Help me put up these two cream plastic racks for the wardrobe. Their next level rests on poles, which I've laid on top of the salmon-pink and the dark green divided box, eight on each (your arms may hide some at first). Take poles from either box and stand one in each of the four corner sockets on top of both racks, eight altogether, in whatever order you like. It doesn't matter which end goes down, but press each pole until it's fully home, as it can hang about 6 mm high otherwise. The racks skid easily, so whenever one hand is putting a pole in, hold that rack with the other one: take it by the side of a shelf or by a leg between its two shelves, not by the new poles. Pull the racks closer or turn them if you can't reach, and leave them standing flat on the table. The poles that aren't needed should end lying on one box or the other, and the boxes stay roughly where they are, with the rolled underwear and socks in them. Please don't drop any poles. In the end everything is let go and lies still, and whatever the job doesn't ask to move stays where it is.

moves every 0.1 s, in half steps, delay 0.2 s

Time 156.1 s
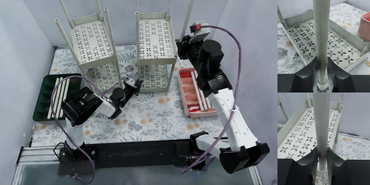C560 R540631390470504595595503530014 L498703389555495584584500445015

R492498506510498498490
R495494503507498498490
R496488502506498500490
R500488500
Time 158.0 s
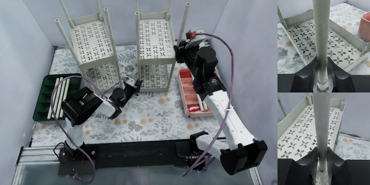C560 R538638391468500595595500532014 L498703389554495584584500445015

R500558500493500499490
R500570500485500495490
R499580502477500493490
R500592500467500490490
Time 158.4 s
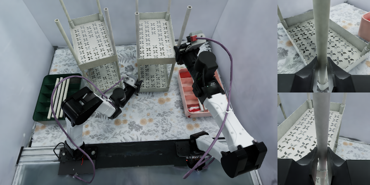C560 R539638390468495595595500532014 L498703389554495584584500446015

R503604497458500487490
R503602497459500489490
R503590497467500490490
R501564493477500493490
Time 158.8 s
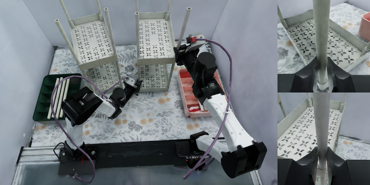C560 R538644391468502595595500532014 L498703389554495584584500446015

R502558491478500494490
R502558491478500494490
R504558493478500494490
R502558491478500494490
R502556491478500494490
R502556491480500493490
R504554493481500494490
R504552493481500494490
R502552494481500494490
R501552493481500494490
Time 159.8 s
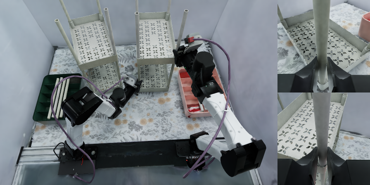C560 R538644391468502595595500532014 L498703389554495584584500446015

R501552493481500494490
R503634484455500485490
R508716475429500478490
R519788448400500469490
R527854417372500458490
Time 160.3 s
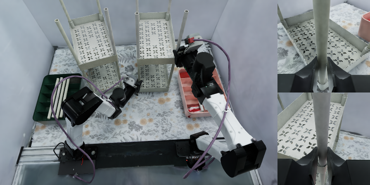C560 R538644390468500595595500532014 L498703389554495584584500445015

R529842414369502458490
R532834408368502457490
R521760439397502466490
R512688468425502477490
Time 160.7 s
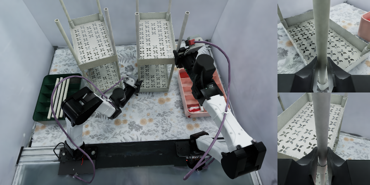C560 R538644390467500595595500533014 L498703389555495584584500445015

R507608482454500486490
R503536497480500496490
R503538497478500494490
R501542496478500494490
